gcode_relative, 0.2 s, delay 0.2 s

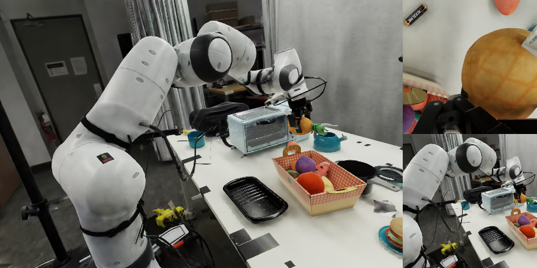R 806 150 174, 27 -4 -96, 95 14 27, 77. Camera 35 -414 521, 41 85 -33, 86 -48 -17

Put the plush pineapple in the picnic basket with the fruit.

G91 G1 X-1.2 Y-2.0 Z1.4 A0.0 B0.3 C0.2 S36.3
